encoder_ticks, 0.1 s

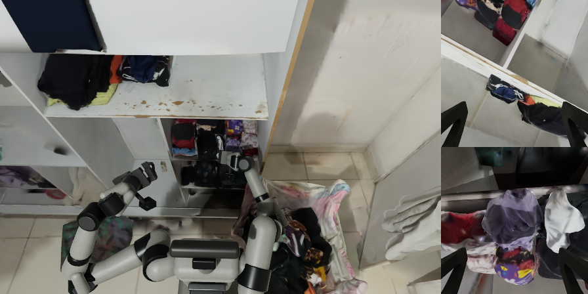R joints -15 18 -19 -108 -103 -56 -69, 563 -95 -294, 59 -7 -81, 12 99 0, 89. L joints 40 77 127 -136 32 -35 -91, 279 240 91, 80 -4 -60, -27 86 -43, 89. Camera -137 -41 920, 53 1 -85, 2 -100 0
1875,2250,1833,814,877,1407,1267,89,2504,2922,3496,502,2416,1650,1008,89

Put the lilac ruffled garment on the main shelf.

1867,2245,1834,829,873,1407,1280,89,2504,2922,3496,502,2416,1650,1008,89
